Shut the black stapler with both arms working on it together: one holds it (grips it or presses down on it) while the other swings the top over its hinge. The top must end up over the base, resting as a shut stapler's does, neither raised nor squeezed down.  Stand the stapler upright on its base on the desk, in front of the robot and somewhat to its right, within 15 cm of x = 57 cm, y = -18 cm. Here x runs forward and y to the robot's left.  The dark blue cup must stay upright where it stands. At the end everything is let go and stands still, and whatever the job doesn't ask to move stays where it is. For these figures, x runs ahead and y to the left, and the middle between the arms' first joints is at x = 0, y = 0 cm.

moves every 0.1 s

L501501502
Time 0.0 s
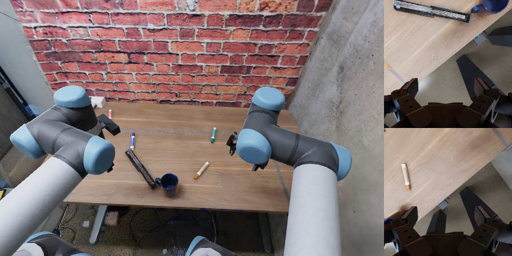C545 R551648354500600505573503432085 L425653353498600498575500434085

L502504506501496500500
L504510514501492501500
L507517522502486502500
L509525531503481503500
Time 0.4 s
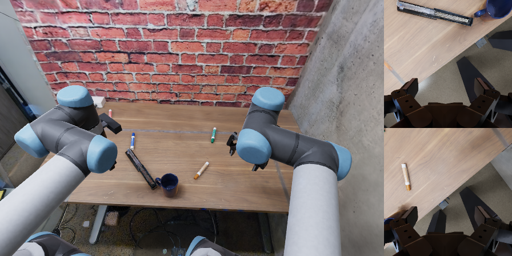C545 R551648354500600505573503432085 L426655356498600500579501438085

L512533539504475503500
L514540545505471503500
L516547550506466503500
L517553553507463503500
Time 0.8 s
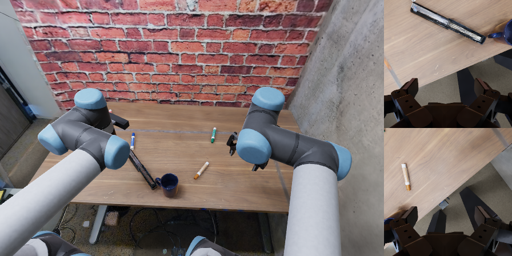C545 R551648354500600505573503432085 L429663367496600503591505458085

L517558554508460503500
L517562553509458502500
L517566551510456502500
L516568548510456501500
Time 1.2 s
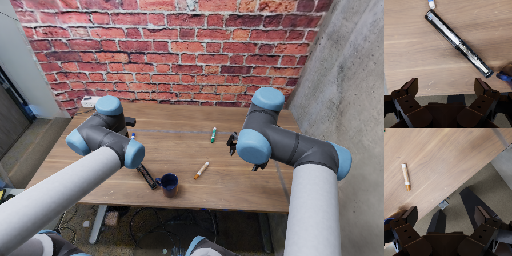C545 R551648354500600505573503432085 L433675379492599508599509487085

L515569544511456500500
L513568540511457500500
L511566535511459499500
L509562530511461499500
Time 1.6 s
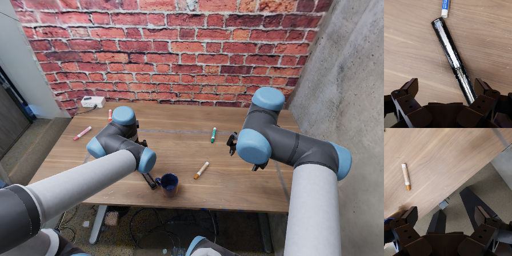C545 R551648354500600505573503432085 L437692391488598514596508528085

L507557525510464498500
L505552520509468498500
L504545515508473498500
L503537511506478498500
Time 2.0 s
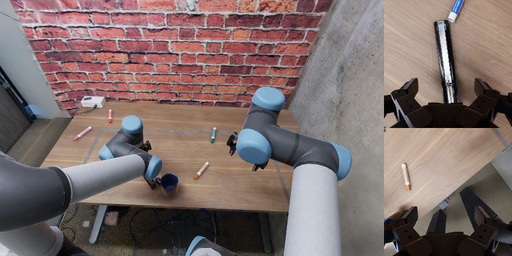C545 R551648354500600505573503432085 L439704397485597519584502553085

L501527506504484499500
L500518503503490499500
L500512500501494500500
L499507499500497500500
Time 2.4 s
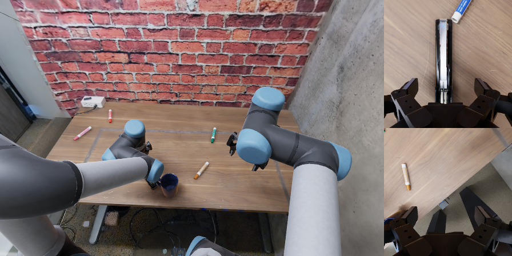C545 R551648354500600505573503432085 L439709398484597520578500562085

L499505498
L499504498
L499503498
L499502498
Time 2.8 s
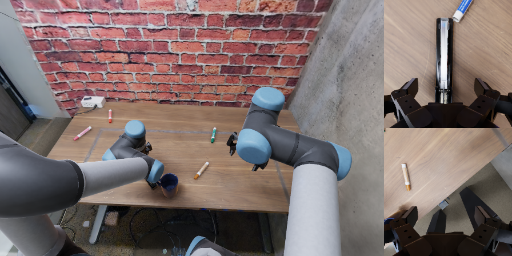C545 R551648354500600505573503432085 L439710398484597520578500563085

hold
hold
hold
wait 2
L498505501500501500479
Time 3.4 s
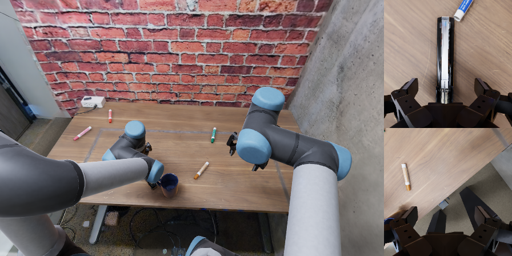C545 R551648354500600505573503432085 L439710398484597520578500563085

L495510501500501500479
L495512501500502500479
L494516502
L495519503501501500474
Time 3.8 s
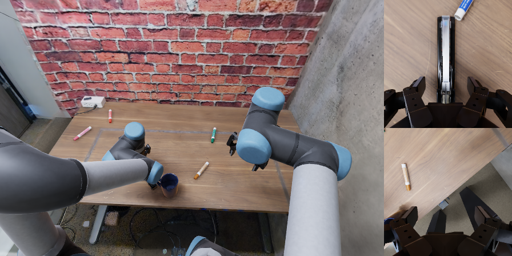C545 R551648354500600505573503432085 L438712398484597520579500562064

L495521504501500500485
L496519504500500500483
L496516503500500500483
L497511502500500500460
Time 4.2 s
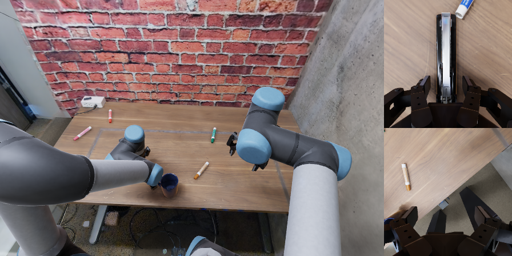C545 R551648354500600505573503432085 L437717399484597520579500562049

L498507502500500500460
L499504501500500500460
L499502501500500500460
L499501501500500500463
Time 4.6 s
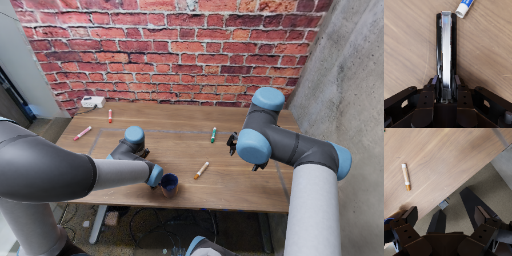C545 R551648354500600505573503432085 L437718399484597520579500561019

L499500501500500500477
L499500500500500500486
L500500500500500500486
L500500500500499500486
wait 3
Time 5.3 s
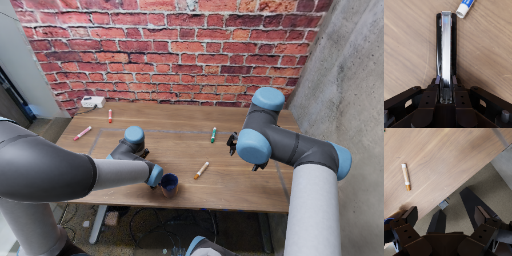C545 R551648354500600505573503432085 L437718399484597520579500562014

hold
L492490496
L484479492
L475462492
L469448493
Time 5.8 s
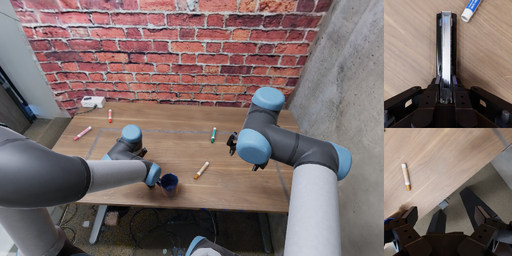C545 R551648354500600505573503432085 L434714398484597520578501562014

L470434500
L474423508
L486416518
L497412526
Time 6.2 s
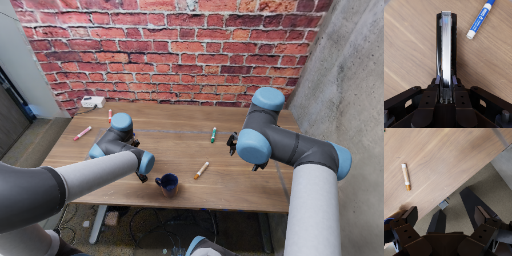C545 R551648354500600505573503432085 L427698399483597519578501562014

L502431523
L504451517
L503470510
L502483506
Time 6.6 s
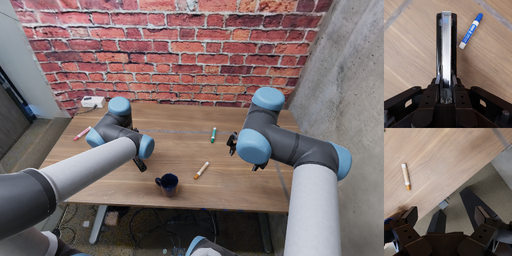C545 R551648354500600505573503432085 L428685403483597519578501562014

L501490503
L501494502
L500497501
hold
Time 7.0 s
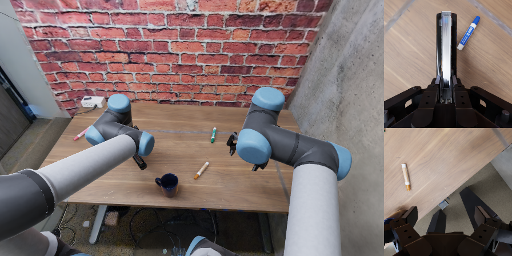C545 R551648354500600505573503432085 L428683404484597520578500562014

hold
L500502499
L500502499
L500503499
L500502499
L500502499
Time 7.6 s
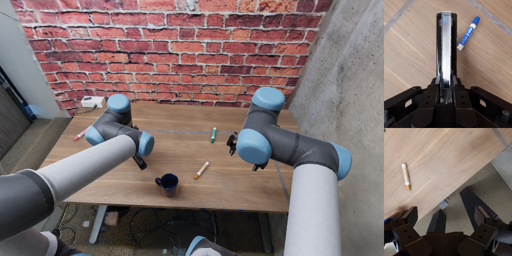C545 R551648354500600505573503432085 L428683404484597520578500562014

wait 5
R500501504500501501500
R501505514499503504500
R502512529498507508500
R504520548497512512500
R506530567496518517500
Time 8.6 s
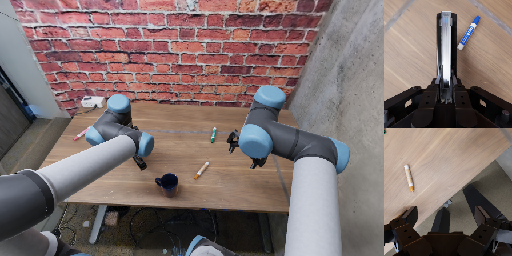C545 R551651360495600503570506429085 L428683404484597520578500562014

R509542583494523521500
R511555596492527525500
R514568604490530528500
R512556582492524522500
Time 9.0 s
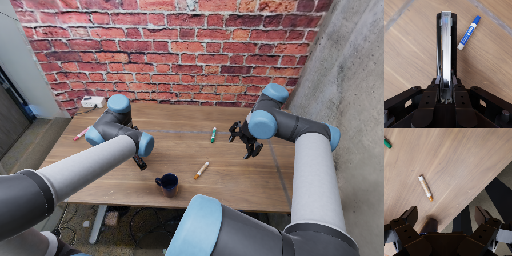C545 R553660378479598500555512417085 L428683404484597520578500562014

R513565583490526523500
R514574582489527523500
R515586585487529525500
R515595584486530526500
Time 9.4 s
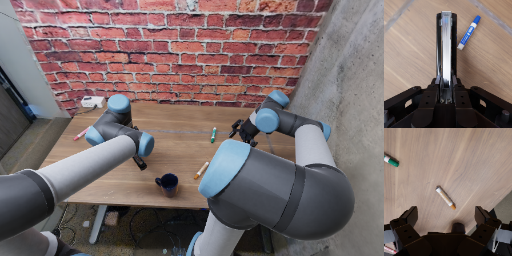C545 R556680400457590499529512405085 L428683404484597520578500562014

R514597577485529525500
R513591566486527522500
R511579552488523519500
R508560538491517514500
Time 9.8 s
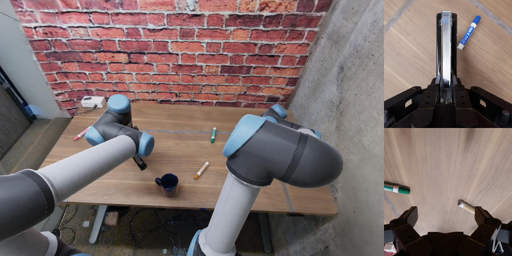C545 R558701417440580500506504400085 L428683404484597520578500562014

R506540524494511509500
R504523514497506505500
R503512508498503502500
R503506505
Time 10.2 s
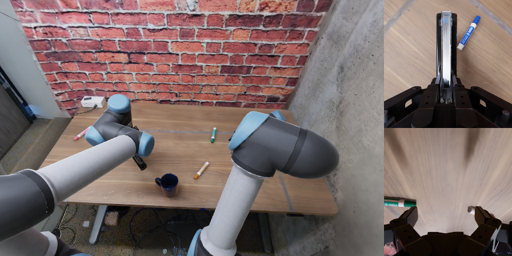C545 R559709421436577501499500400085 L428683404484597520578500562014

R502503503
R502501503
R502501502
R501500501
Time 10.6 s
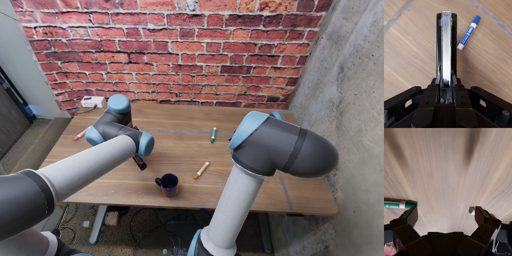C545 R559709421436577501498500400085 L428683404484597520578500562014

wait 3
L501500501500501500490
L504501502500504500490
L509502505499508500490
L516504508498512500490
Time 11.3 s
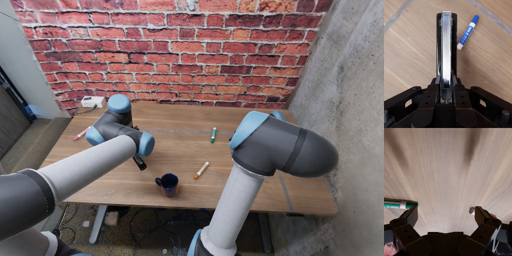C545 R560709421436577501498500400085 L429683404484597520580501560014

L524506511497517500490
L531508514496522499490
L538509517495528499490
L544511519495532499490
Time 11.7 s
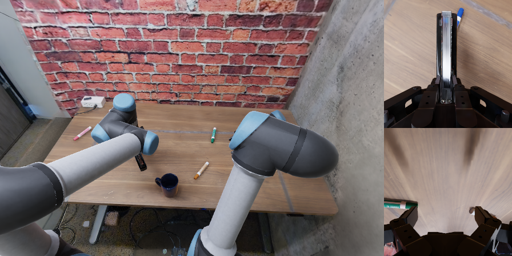C545 R560709421436577501498500400085 L435685407488597519589502545014

L550513520494537499490
L556515521494540499490
L561517522495544499490
L565519522495547499490
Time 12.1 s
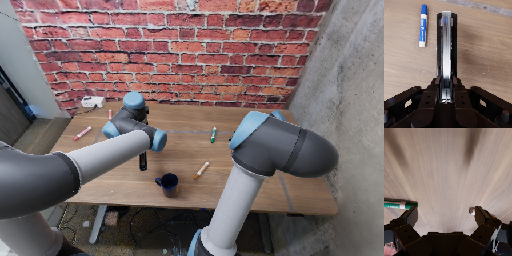C545 R559709421436577501498500400085 L448688412494598517599503514014

L569520521496549498490
L571522520496551498490
L574523519497552497490
L575524517497553497490
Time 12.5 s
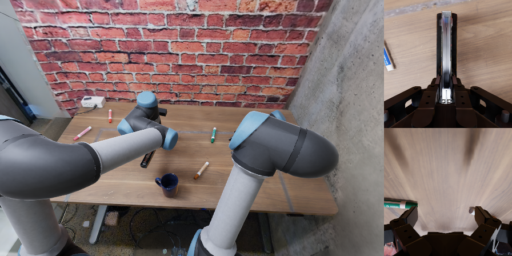C545 R559709421436577501498500400085 L464694418503599515596502473014

L576525515498553497490
L576526513499553496490
L576527511500553496490
L574527509501552495490
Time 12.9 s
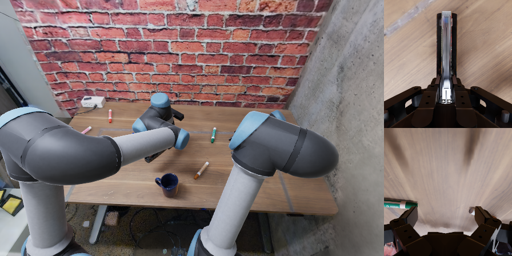C545 R559709421436577501498500400085 L482700421511599510575499434014

L572527506502551495490
L569526504502548495490
L565526502502546495490
L561524501503543495490
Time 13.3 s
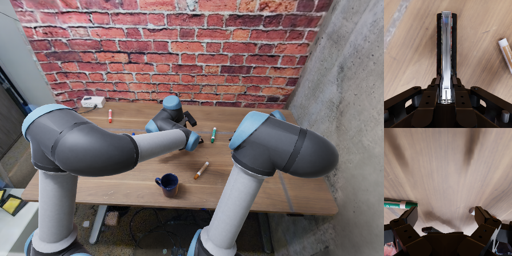C545 R559709421436577501498500400085 L497705423517598506547497412014

L556523499503539495490
L551521499503535495490
L544519498503531495490
L538516498502526496490
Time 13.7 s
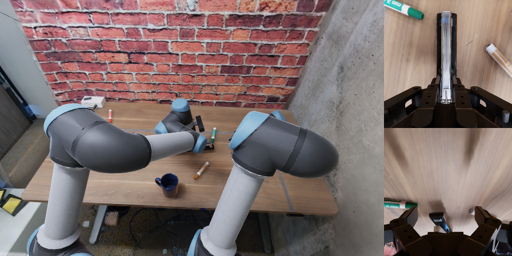C545 R559709421436577501498500400085 L511711423523597502514499401014

L530513497502521496490
L522510498501515497490
L514506498501509498490
L509504499500505499490
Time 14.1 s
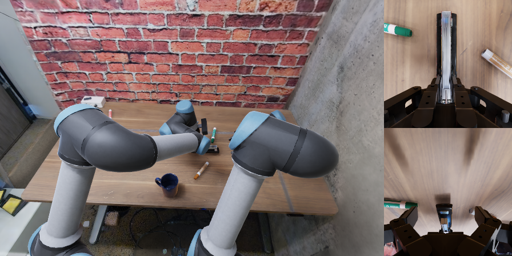C545 R559709421436577501498500400085 L516713422525597500500500400014

L505502499
L503501499
L502501499
hold
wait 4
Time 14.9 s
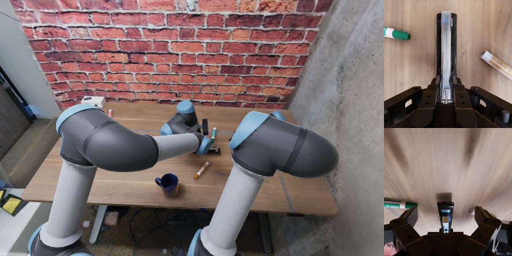C545 R559709421436577501498500400085 L517714422526597499498499400014

hold
L500505500
L500510500
L500512500
L499514500
L499512500
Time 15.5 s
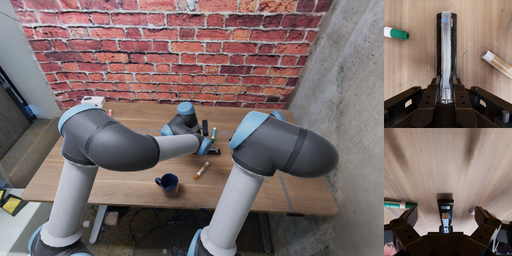C545 R559709421436577501498500400085 L518716422526597499498500400014

L499511500
L499508500
L499506500
L498503499500500500540
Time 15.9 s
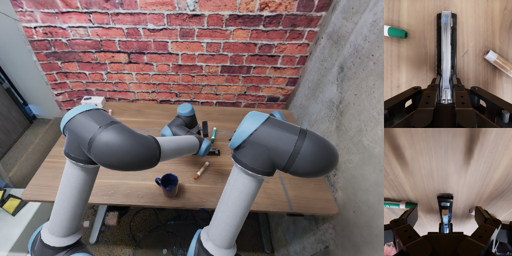C545 R559709421436577501498500400085 L518718422526597499498500400014

L498502499500500500540
L496501499500500500540
L494501500500500500540
R497502501 L489501500500500497538
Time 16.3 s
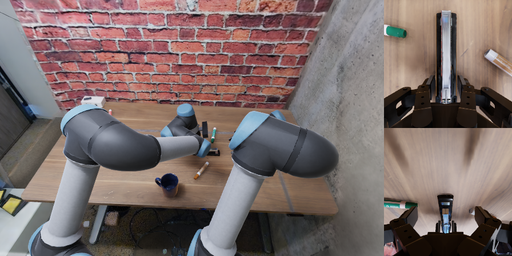C545 R559709421436577501498500400085 L517719422526597499498499400042

R494504501 L483500500500500495523
R491506501 L479500500500500492508
R488508500 L477499501500500491500
R486510500 L475498501500500490500
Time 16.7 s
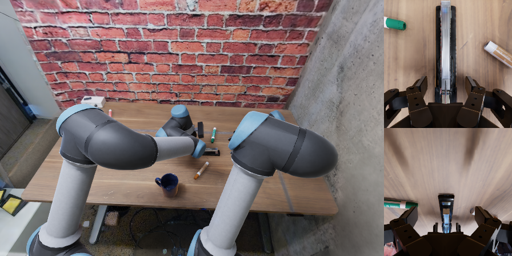C545 R558710422436577501498500400085 L513719422531595498498499400058

R486510499 L477498501501500490500
R486510499 L476497501501500490500
R486510499 L476497501501500490500
R486510499 L475497501500499490500
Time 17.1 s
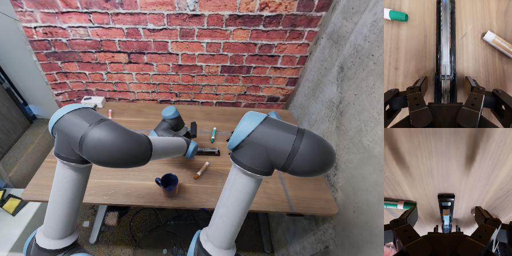C545 R556711422436577501498500400085 L508720422538592499498499400058

R486510499 L475497501500499490500
R486511499 L475497501500499490500
R486511499 L475497501500500490500
R487510499 L478497501500500491500
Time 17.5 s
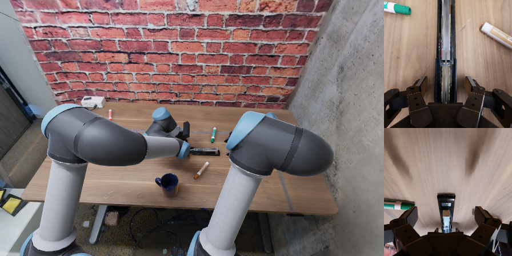C545 R554713422436577501498500400085 L503720422545589498498499400058

R487510499 L477497501500500491500
R487509499 L477498501500500491500
R486510499 L476499501500500491500
R486510499 L475500500500500491500
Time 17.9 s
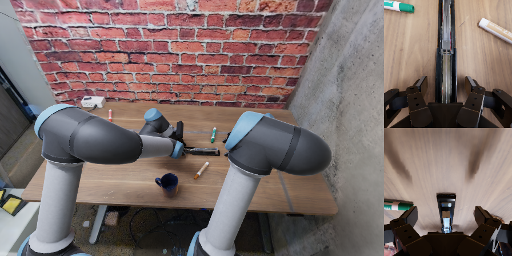C545 R551715422436577501498500400085 L497719423553585498498500400058

R486510499 L475501500500500491500
R486510499 L476501500500499491500
R487509499 L477501500500499492500
R489508499 L482501500500499494500
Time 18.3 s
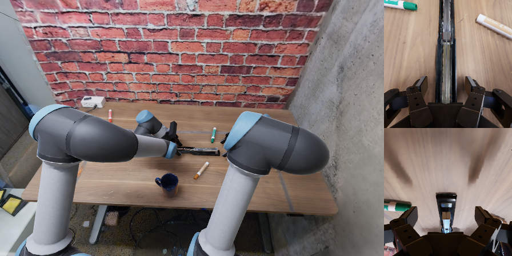C545 R548716422436577501498500400085 L492719423559581499498500400058

R490507498500500501471 L484501500500500495500
R491507498500500501471 L485501500500500495500
R491507498500500501471 L485501500500500495500
R491507499 L485501500500500495500
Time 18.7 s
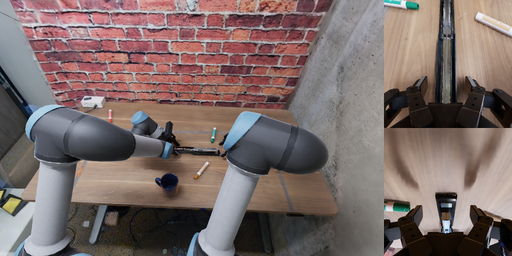C545 R547717422436577502498501400064 L488719423562578499498500400058

R491507499499500501485 L486501500500500495500
R491507499 L487501499500500495500
R492506498 L488501499500500496500
R492506498 L489501499500500496500
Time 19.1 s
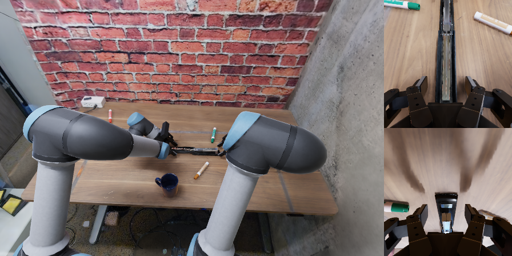C545 R545718422436577502498501400056 L486720423565576499498500400058

R493506498 L490501500500500497500
R493505498 L491501500
R494505499 L492501500499499498500
R494505499 L492501499499499498500
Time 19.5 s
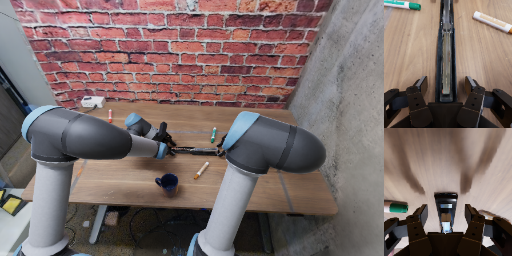C545 R545718422436577502498500400056 L484720423567574499498500400058

R494505499 L493501499
R494505498 L493501499500500498500
R495505498 L494501499
R495504498 L494501500500500498500
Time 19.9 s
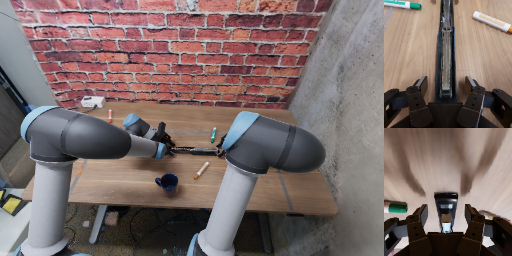C545 R544719422436577502498500400056 L483720423568573499498500400058

R495504498 L494501500
R495504498 L494501500
R495504498 L494500500500500498500
R495504499 L494500499
